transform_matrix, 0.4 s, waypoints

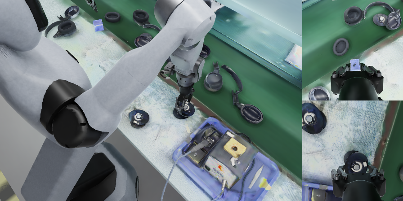R 439 -219 46, 3 -10 -99, 98 21 1, 78. L 517 527 137, 22 -12 -97, -50 -87 0, 30. Camera -58 -512 971, 38 39 -84, 72 -70 0
right matrix: -0.203 0.979 0.029 0.439 0.973 0.205 -0.104 -0.219 -0.108 0.007 -0.994 0.046; gripper: 0.078
left matrix: 0.838 -0.497 0.225 0.517 -0.481 -0.868 -0.125 0.527 0.257 -0.003 -0.966 0.137; gripper: 0.030

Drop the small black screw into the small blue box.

right matrix: -0.254 0.967 0.034 0.441 0.961 0.256 -0.102 -0.215 -0.108 0.007 -0.994 0.022; gripper: 0.036
left matrix: 0.835 -0.504 0.220 0.518 -0.487 -0.864 -0.129 0.527 0.256 0.001 -0.967 0.137
